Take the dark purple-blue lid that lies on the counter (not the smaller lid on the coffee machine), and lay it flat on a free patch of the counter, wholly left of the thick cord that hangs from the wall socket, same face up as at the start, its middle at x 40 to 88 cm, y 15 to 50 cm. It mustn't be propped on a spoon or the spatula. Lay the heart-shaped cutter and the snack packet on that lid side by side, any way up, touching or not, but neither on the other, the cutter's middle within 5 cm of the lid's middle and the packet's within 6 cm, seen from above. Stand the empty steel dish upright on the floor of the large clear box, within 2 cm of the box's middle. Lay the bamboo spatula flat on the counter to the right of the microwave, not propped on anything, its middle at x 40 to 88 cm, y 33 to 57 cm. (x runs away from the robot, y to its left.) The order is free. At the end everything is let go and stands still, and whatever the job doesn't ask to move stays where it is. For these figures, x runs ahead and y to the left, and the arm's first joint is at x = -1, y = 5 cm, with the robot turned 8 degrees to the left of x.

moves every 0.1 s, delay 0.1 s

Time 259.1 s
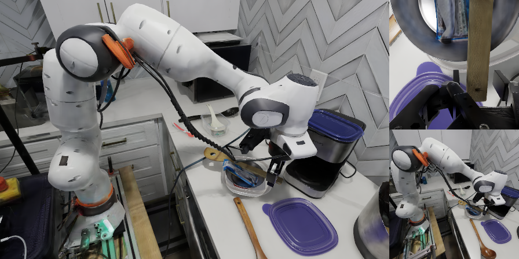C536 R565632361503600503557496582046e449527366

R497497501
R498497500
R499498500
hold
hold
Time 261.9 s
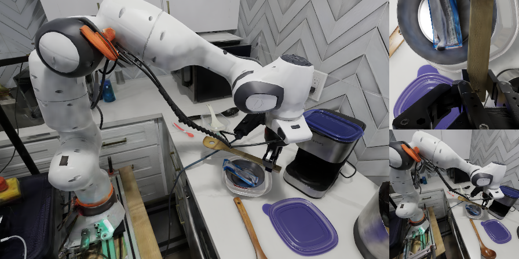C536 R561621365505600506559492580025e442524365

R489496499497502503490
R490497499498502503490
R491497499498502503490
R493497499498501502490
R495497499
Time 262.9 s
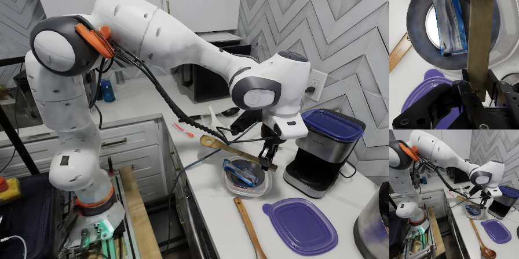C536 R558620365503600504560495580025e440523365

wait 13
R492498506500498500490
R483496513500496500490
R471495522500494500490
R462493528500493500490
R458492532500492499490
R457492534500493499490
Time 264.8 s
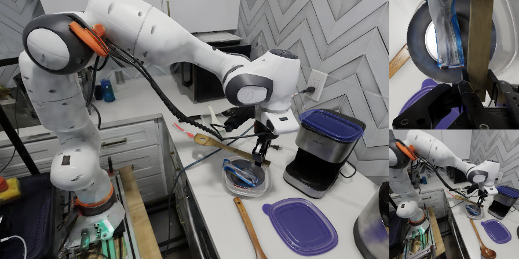C536 R553619371502600504556496583025e436522365

R460493537500494499490
R464494539500495499490
R470494541500496499490
R474495542500496499490
R479495543499497499490
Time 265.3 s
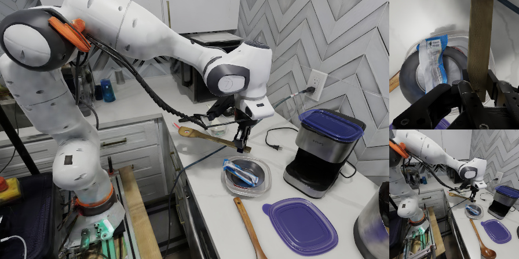C536 R540617387501600505547495588025e425519364

R482495543499497499490
R485495544
R486495544499498499490
R488495544499498499490
R490495545499498500490
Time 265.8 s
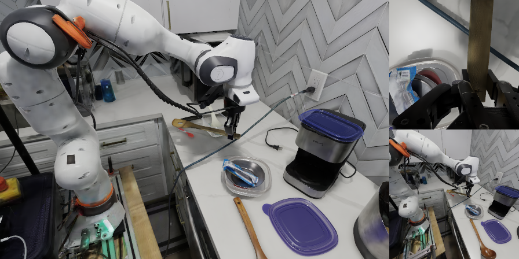C536 R535616403501600504542495590025e423519365

R493494545499498500490
R496494546
R499495547499499500490
R500497548499499501490
R502498549499499501490
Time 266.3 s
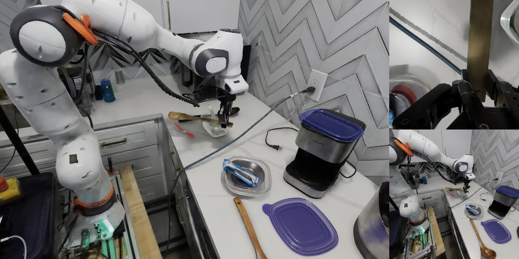C536 R530614420503600505538495592025e423519368

R502499550499499502490
R503499550499498502490
R503499550499498502490
R503499550498498502490
R503500550498499502490
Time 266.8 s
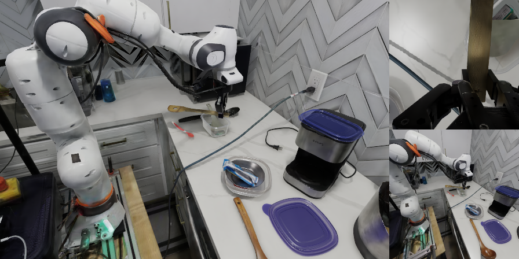C536 R529613438503600505534494594025e428521373

R503500551498499502490
R503501551498498502490
R504501551498498502490
R504502551498498502490
R505503551498497502490
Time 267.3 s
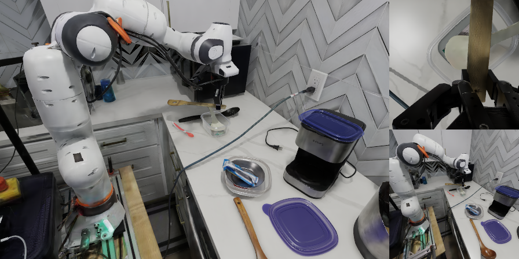C536 R528613456503600505529495595025e434523380

R505505551498497502490
R505506552498496502490
R504508552498495502490
R504510552499495502490
R504512552499494502490
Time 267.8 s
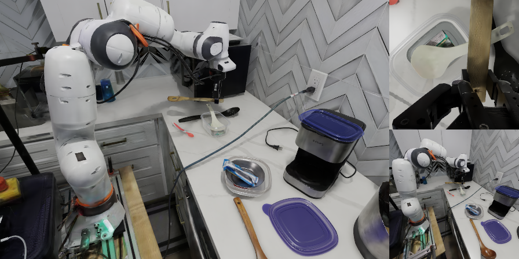C536 R527615474503600504522495597025e442528388

R505514551499493502490
R505516550498492502490
R505520549498490502490
R505524548498488502490
R505529544499485502490
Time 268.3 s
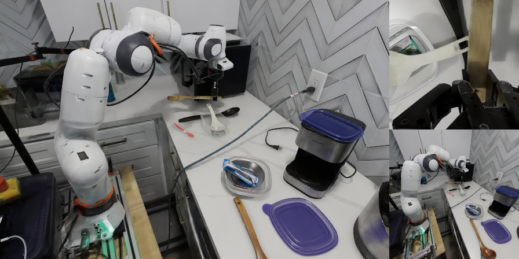C536 R527621493502600503510496599025e449537399

R505534541499483502490
R505538535499481502490
R506538531499481502490
R506530523500485502490
R506526520500488501490
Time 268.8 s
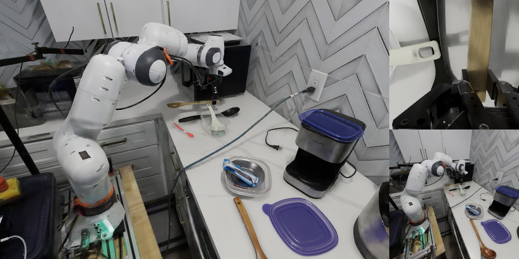C536 R526633504501600502491498600025e455546407

R506522517501489501490
R505519517501490500490
R504518516501491500490
R504513514502494500490
R505512511502496500490
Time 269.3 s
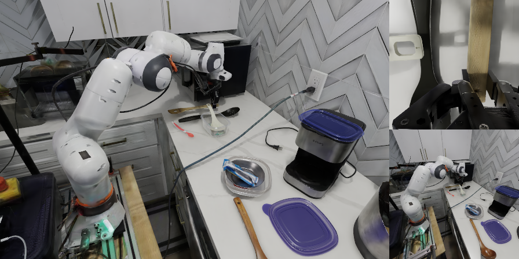C536 R526640507500600501479499598025e457552411

R505511509502498500490
R505511508
R505512508
R505513507
R505513507
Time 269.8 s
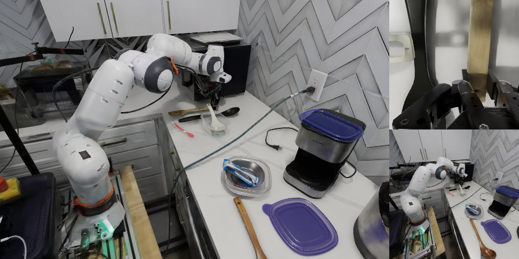C536 R526643508499600501477499597025e458554412

R504510507
R504507506
R504505506
R504504506
R504504506
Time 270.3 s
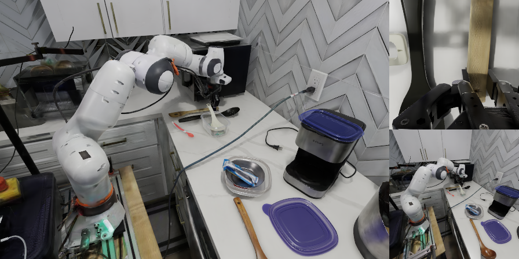C536 R527645508499600501477499597025e459555412

R504504506
R503503505
R502502504
R502501502
hold
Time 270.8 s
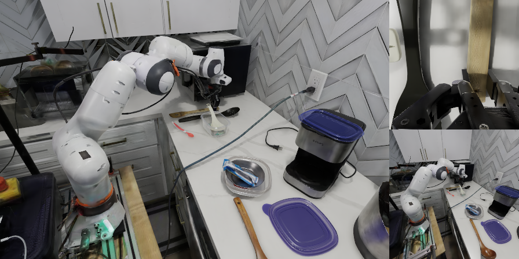C536 R527646510500600502476498597025e459556412

hold
hold
hold
hold
hold
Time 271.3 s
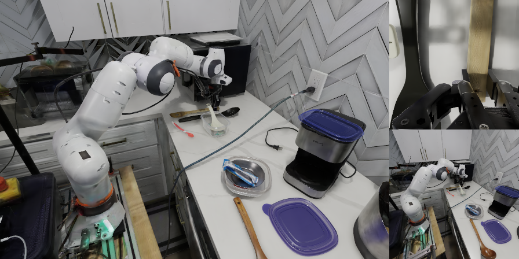C536 R528646510500600502476498597025e459556412

hold
R499500500500499500515
R499500500500499500515
R499500500500499500515
R499500499500500500509
hold
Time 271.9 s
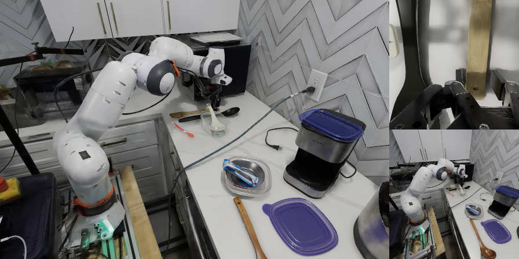C536 R528646510499600503476497597040e459556412

hold
R500490499
R499481499
R502473491500501500500
R503468483499503501500
R504466469498505501500
R505466459498506502500
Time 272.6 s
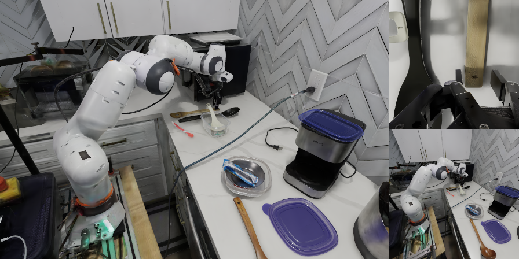C536 R531640509502600504477496597041e459554410

R503469452498508503500
R501471448497509503500
R498474446497509504500
R496476445498510503500
R495479444498510503500
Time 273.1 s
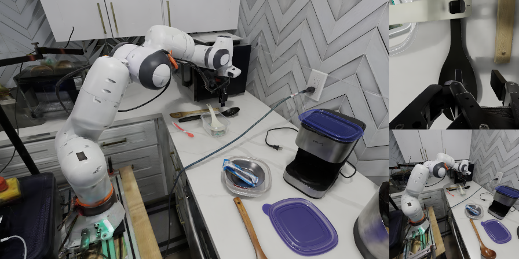C536 R538630495502600504485497599041e458546403

R494480443498511503500
R494482443499511503500
R494483444499512503500
R494485444500512503500
R494486445500513502500
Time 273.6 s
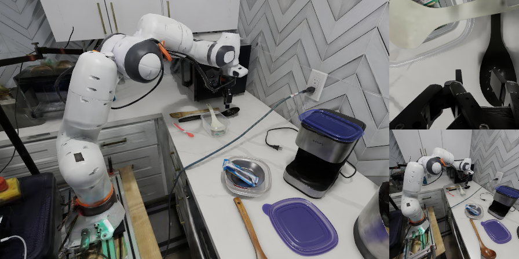C536 R541624478502600502495498600041e454538395

R494488445500513502500
R494488446500513501500
R494489447501514501500
R494490448502514501500
R494491448502514501500
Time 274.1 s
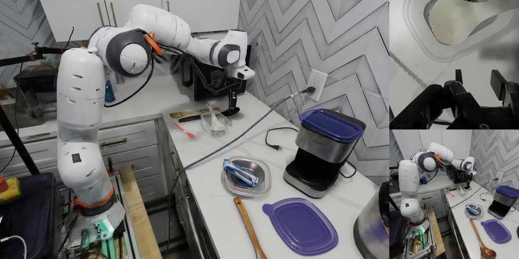C536 R544621459501600500507500600041e450532388

R495491448502514501500
R495492449502514501500
R495492450502514501500
R495493450502513501500
R495494451502513500500
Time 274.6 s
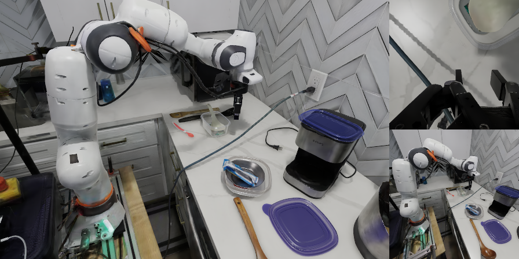C536 R547618440501600499520501598041e445528381

R495494451502514500500
R494495451503514500500
R494495452503514500500
R495495452503514500500
R495496452503513501500
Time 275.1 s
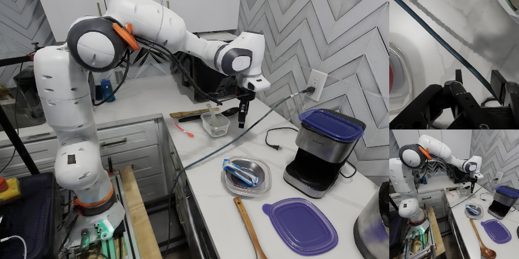C536 R550617421501600499533501594041e441525376

R496496453503513501500
R496497454503513500500
R497498454503513500500
R497498455503513500496
R497499455503513500500
